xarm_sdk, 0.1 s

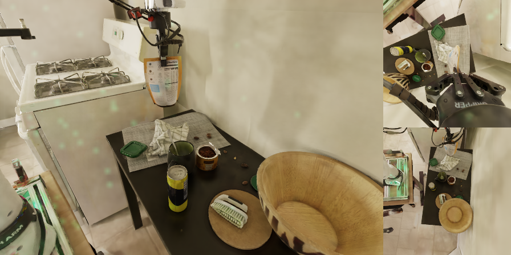R 562 162 345, 1 -3 -100, 49 87 -3, 5. Camera 131 -425 522, 60 60 -54, 72 -70 2
arm.set_servo_cartesian([561.5, 162.2, 345.3, -178.5, 1.3, 150.8])
arm.set_gripper_position(44)

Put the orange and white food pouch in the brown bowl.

arm.set_servo_cartesian([557.6, 127.5, 344.6, -179.7, 0.3, 148.4])
arm.set_gripper_position(4)
